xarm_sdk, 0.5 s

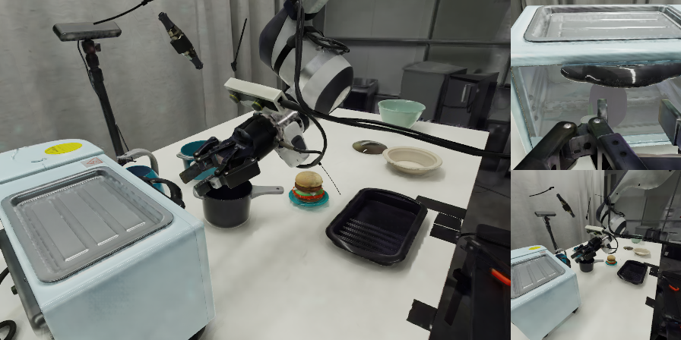R 636 180 179, 31 90 -30, 95 -32 2, 49. Camera 294 502 435, 50 -74 -46, -84 -55 -3
arm.set_servo_cartesian([636.5, 180.0, 178.7, 176.1, -72.3, 75.3])
arm.set_gripper_position(475)

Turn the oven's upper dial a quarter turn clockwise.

arm.set_servo_cartesian([775.6, 154.3, 158.3, 182.0, -78.2, 71.6])
arm.set_gripper_position(472)
